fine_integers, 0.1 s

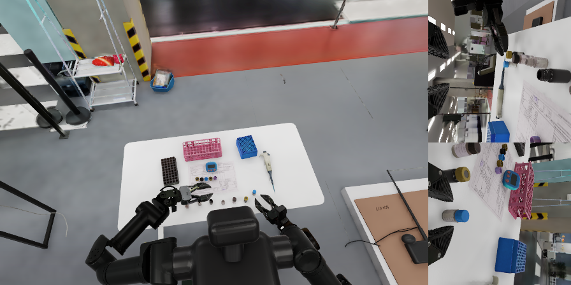R 344 -216 45, 86 41 -31, 43 -90 0, 35. L 361 51 188, 20 -94 -29, 97 23 -6, 35. Camera -100 46 1366, 54 -3 -84, -10 -99 -3
34399,-21578,4463,-22950,-5257,-16589,3458,36150,5088,18850,11975,15852,-9652,3525

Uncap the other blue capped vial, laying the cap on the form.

34285,-21634,4004,-23165,-4873,-16763,3506,36122,4801,20205,12451,15506,-10584,3488
